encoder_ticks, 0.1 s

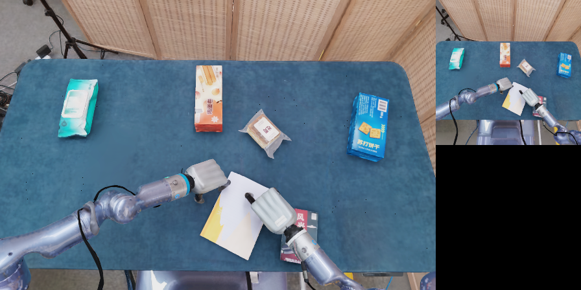R joints 34 -93 -3 -82 -84 65 -50, 368 -152 22, 16 25 -96, 60 75 29, 62, tips -31 82 128, -46 134 146, -40 75 88, -58 70 83, -71 71 70. L joints -54 -102 -43 -66 69 -10 42, 396 -4 17, -35 -11 -93, 54 -83 -10, 53, tips 4 87 127, 20 134 147, 25 77 92, 37 78 76, 51 81 62. Camera 221 -24 843, 37 0 -93, 2 -100 0
2434,988,2015,1111,1096,2786,1476,62,-31,82,128,-46,134,146,-40,75,88,-58,70,83,-71,71,70,1439,883,1556,1293,2839,1938,2530,53,4,87,127,20,134,147,25,77,92,37,78,76,51,81,62

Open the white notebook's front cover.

2436,987,2014,1112,1097,2782,1478,67,-30,83,127,-46,134,146,-40,75,88,-58,70,83,-71,71,70,1433,881,1562,1283,2836,1938,2523,52,4,86,128,20,135,147,25,77,92,37,78,76,51,81,62
